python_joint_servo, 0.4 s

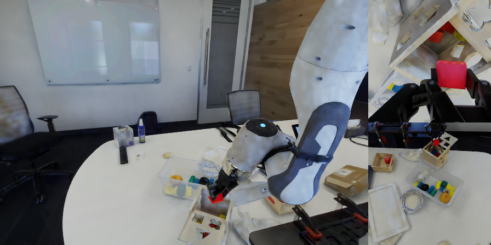R joints 100 28 -47 -155 -8 190 61, 331 324 193, 39 4 -92, -7 100 2, 40. Camera -149 614 669, 89 -29 -34, -30 -95 2
arm.servo_j([1.737, 0.490, -0.813, -2.713, -0.134, 3.324, 1.072])
arm.gripper.move(0.040)

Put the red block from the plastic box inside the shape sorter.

arm.servo_j([1.742, 0.507, -0.815, -2.703, -0.128, 3.332, 1.059])
arm.gripper.move(0.000)
